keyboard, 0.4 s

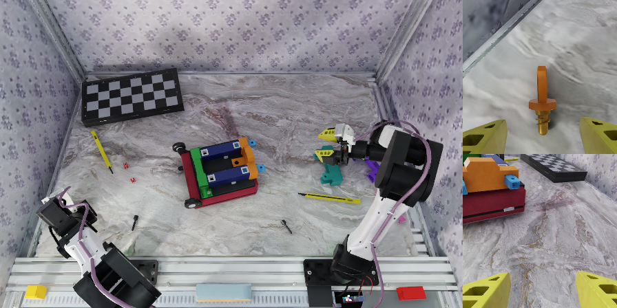R 273 849 530, -90 27 33, 30 -15 94, 48. L -472 927 333, -45 71 53, 77 1 64, 52. Camera 953, 0 86 50, 100 0 0

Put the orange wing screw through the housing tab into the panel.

L> a2 f8 w4
